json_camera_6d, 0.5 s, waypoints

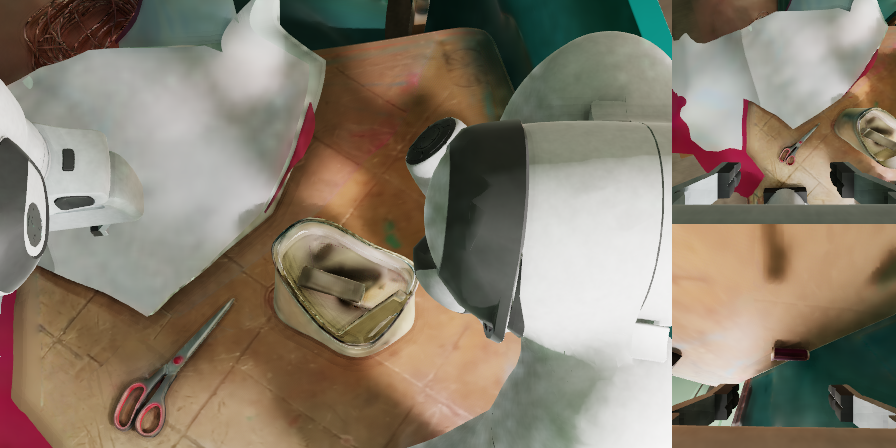R 270 75 1011, 60 59 55, 50 -80 32, 76. L -284 7 790, -1 38 92, 99 -12 6, 78. Camera 1053, 0 -37 -93
{"right": {"position": [0.270, 0.075, 1.011], "rotation": [-0.627, -0.086, 0.774, 0.502, -0.804, 0.317], "gripper": 0.076}, "left": {"position": [-0.284, 0.007, 0.790], "rotation": [-0.134, -0.916, 0.378, 0.991, -0.122, 0.057], "gripper": 0.078}}

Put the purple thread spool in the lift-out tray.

{"right": {"position": [0.291, 0.079, 1.021], "rotation": [-0.613, -0.023, 0.789, 0.459, -0.824, 0.333], "gripper": 0.078}, "left": {"position": [-0.284, 0.007, 0.790], "rotation": [-0.134, -0.916, 0.378, 0.991, -0.122, 0.057], "gripper": 0.078}}
